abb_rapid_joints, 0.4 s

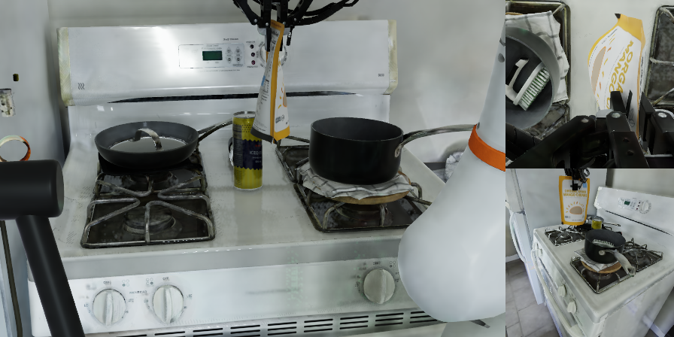R joints 20 -7 -6 -100 -2 94 15, 513 122 306, 1 0 -100, 3 100 0, 10. Camera -509 361 494, 92 -18 -36, -20 -98 0
MoveAbsJ [19.9,-6.8,-5.6,-100.2,-1.6,94.4,15.3], vmax, fine, tool0;
g_MoveTo 10.5;

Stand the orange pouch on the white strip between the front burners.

MoveAbsJ [20.7,-6.0,-4.4,-108.3,-1.7,102.7,14.5], vmax, fine, tool0;
g_MoveTo 0.0;
